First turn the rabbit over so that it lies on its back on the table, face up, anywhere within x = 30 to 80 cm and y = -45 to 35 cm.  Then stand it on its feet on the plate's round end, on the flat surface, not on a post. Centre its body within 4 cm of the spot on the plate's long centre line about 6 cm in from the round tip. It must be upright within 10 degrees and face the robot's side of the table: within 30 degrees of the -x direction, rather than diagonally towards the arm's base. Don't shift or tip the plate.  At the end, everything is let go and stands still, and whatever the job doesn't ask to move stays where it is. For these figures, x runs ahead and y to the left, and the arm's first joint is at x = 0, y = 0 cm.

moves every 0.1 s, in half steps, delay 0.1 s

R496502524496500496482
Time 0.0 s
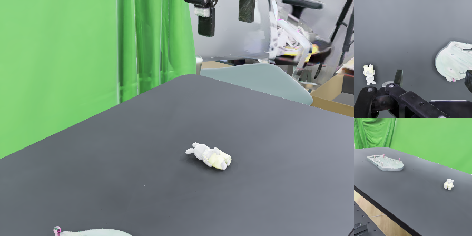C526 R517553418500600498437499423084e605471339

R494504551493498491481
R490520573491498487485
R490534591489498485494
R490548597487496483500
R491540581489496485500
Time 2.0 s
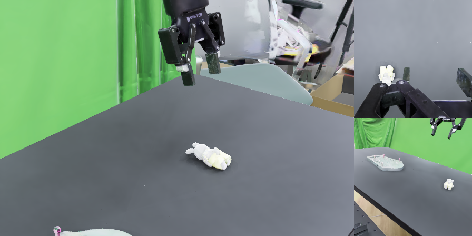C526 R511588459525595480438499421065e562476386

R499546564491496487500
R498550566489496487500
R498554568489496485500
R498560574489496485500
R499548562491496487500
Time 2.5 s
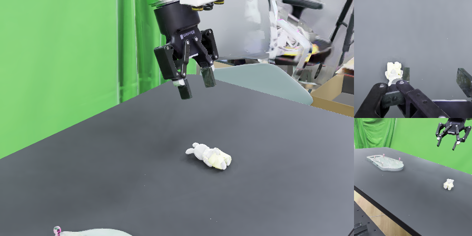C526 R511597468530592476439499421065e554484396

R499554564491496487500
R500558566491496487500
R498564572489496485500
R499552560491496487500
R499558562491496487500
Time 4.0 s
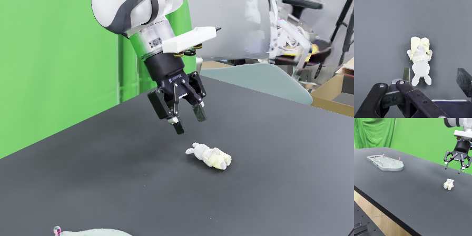C526 R509625489542585468440500420065e539520418

R509516517498498496500
R509516515
R509510513
R509506511
R507500511
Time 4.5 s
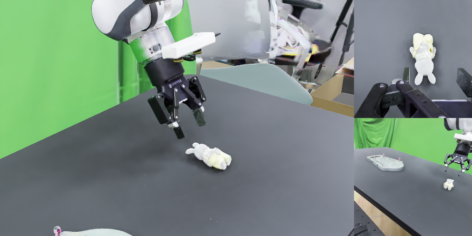C526 R509628490543584468440500420065e539523420

R509498509
R509498509
R509498507
R508500505
R506500503
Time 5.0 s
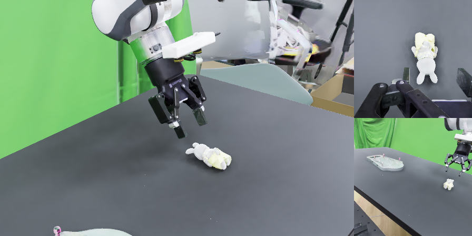C526 R509628491544584468440500420065e539525420

R502500502
hold
hold
hold
hold
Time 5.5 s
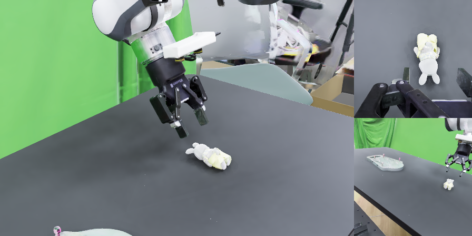C526 R510629492544584467441500419065e539526421

R506518496498498498500
R509534491
R509534493
R509540491
R509538493
R508536495
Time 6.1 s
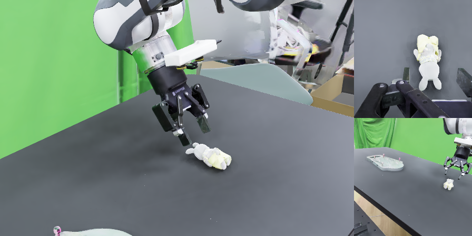C526 R512633490546582466441499419065e539528421

R508534497504500504500
R506528499504500504500
R508524497504500504500
R508522497504500504500
R510524495504500504500
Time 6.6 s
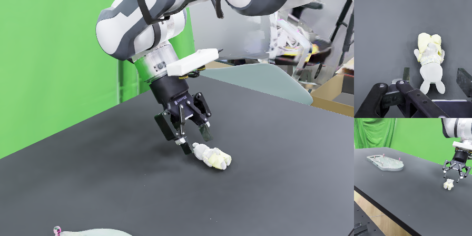C526 R513637489546582466441499419065e539529421

R510524495504500504500
R510522495504500504500
R506516498504500504500
R504510498504500504500
R502506500504500504500
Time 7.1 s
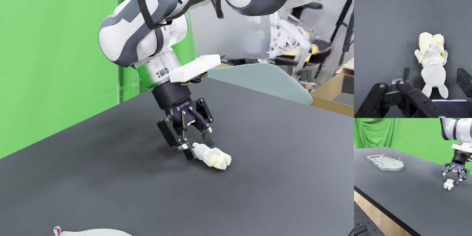C526 R514640488546582466442499419065e539529421

R502506500504500504500
R502506500504500504500
R504504498
R505498494
R505494494
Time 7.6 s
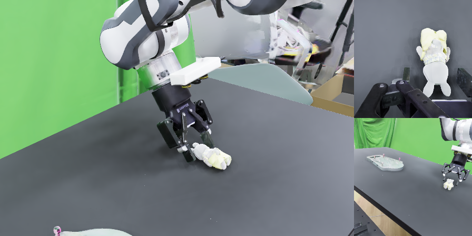C526 R514642489545583468442500418065e539529421

R503494494
R502496496
hold
hold
hold
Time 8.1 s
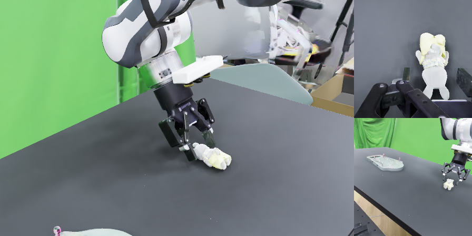C526 R514640488545583467442500419065e539526421

R498504500
R496502502
R496502502
R496502502500500500460
R496502502500500500460
R496502502500500500460
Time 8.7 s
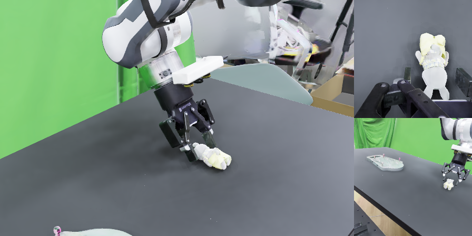C526 R514641488545583467442500419058e539526421

R496502502500500500460
R496502502500500500460
R496502502500500500465
R496502502500500500468
R498502502500500500468
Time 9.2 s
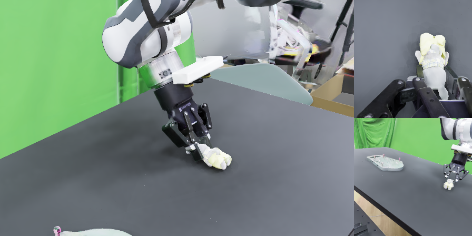C526 R514641488545583467442500419032e539525420

R498502500500500500468
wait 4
R496478496504492506490
R493454493509486511490
R489440485514474523490
R491428471514466529490
R498428456513460533490
R505432443513460535490
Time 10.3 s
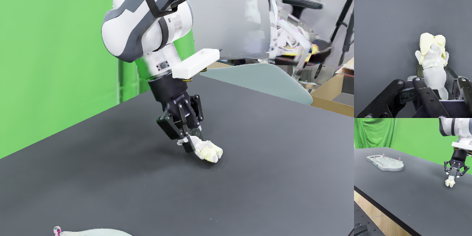C526 R508635491537591482453501412032e541515417

R511442439511458537490
R515450437509458537490
R517454436507460540490
R517458440507460540490
R515460443506462542490
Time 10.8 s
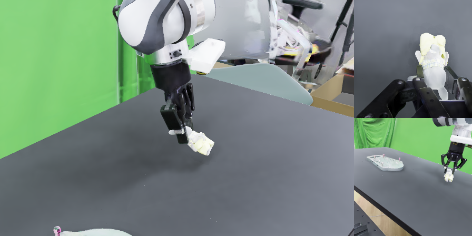C526 R504629487518598497476501403032e549497409

R511462443504462544490
R509464443502464546490
R510466447502464546490
R510468449502466546490
R510470451502466544490
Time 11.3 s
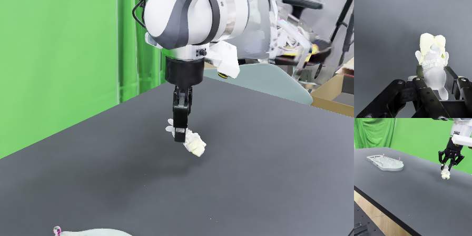C526 R501626482493600499496499400032e559489407

R510474453502466544490
R510476455500468544490
R511480459500468544490
R511484461498468542490
R507490463496470543490
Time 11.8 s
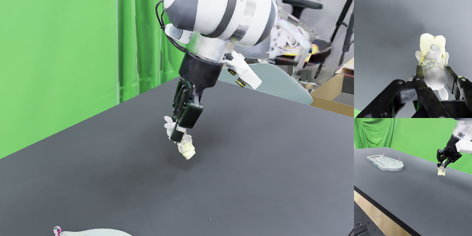C526 R498622476462592492518499402032e573487410

R501498462494470543490
R496506458488470545490
R492508458486470545490
R489512461484470548490
R485514467482472548490
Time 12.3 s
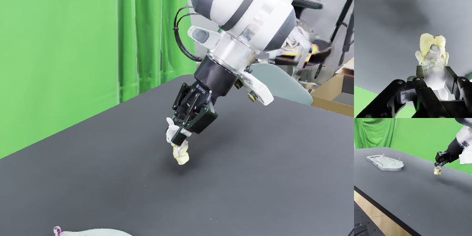C526 R497622470442578478536500407032e585491416

R486512477487480537490
R489514483490486529490
R489512485492490521490
R491510483493492517490
R493510483495492514490
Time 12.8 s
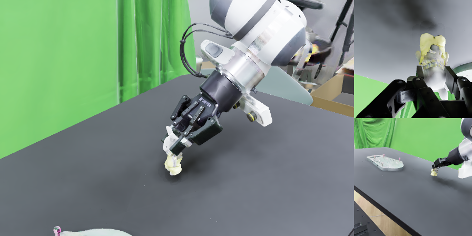C526 R495625469433567468543500410032e592499423

R496512482495492512490
R500512482495492512490
R505508484497492510490
R507504485497494508490
R509500485499494506490
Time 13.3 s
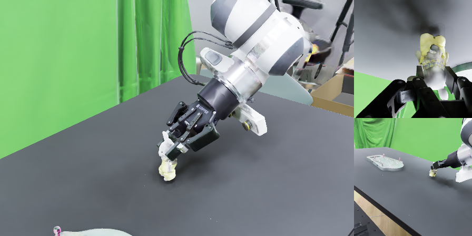C526 R493628468430562465545501411032e593504426

R511498485498496504490
R511498483
R511498483
R509498485
R509500487
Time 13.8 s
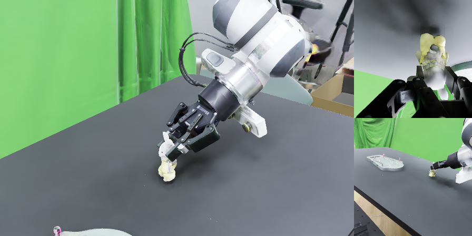C526 R494627467429561464546501411032e594505427

R509502489
R507502491
R505500494
R504498498
R504496500
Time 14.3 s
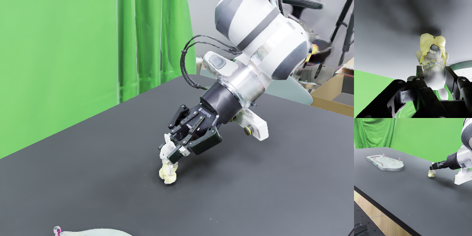C526 R494628466429560463546501411032e594505426

R504496500
R502496500
hold
hold
hold
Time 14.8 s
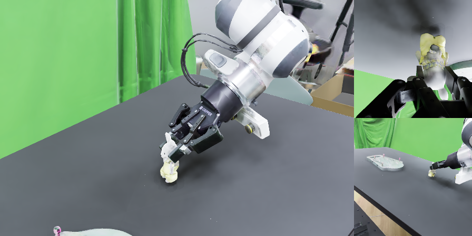C526 R495627466429561464547501412032e594504426

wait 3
R498508502
R498514502
R498518502
R496516502500500500520
R494512502500500500520
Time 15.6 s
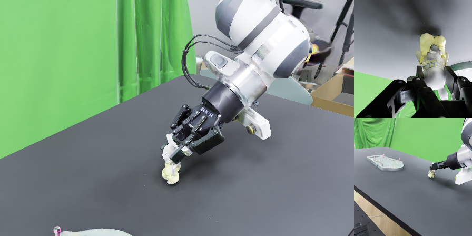C526 R495628466430561463547500412032e594504426

R492510503500500500520
R492508503500500502513
R492508505500500502505
R494508504
R494508504
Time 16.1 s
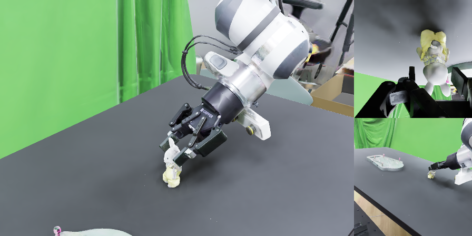C526 R495628465430561463547500412052e594504426

R494508504
R495508506
R495506508
R497504508
R499502506
R500502504511498483513
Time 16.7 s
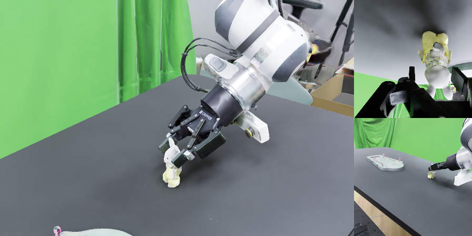C526 R495629466429560463547500411052e592505426

R502502502517498468513
R504502498522498456510
R507494493526500448500
R513488489527500441500
R521488488529500441500
